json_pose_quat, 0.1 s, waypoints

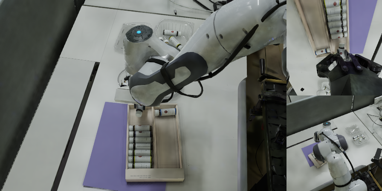R 605 -146 67, 0 0 -100, 100 -1 0, 23. Camera 498 471 996, 9 -58 -81, -99 -16 0
{"arm": {"position": [0.605, -0.146, 0.067], "rotation": [0.001, -0.712, -0.702, 0.001], "gripper": 0.023}}

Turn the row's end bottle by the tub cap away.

{"arm": {"position": [0.606, -0.145, 0.067], "rotation": [0.000, -0.890, -0.456, 0.000], "gripper": 0.000}}
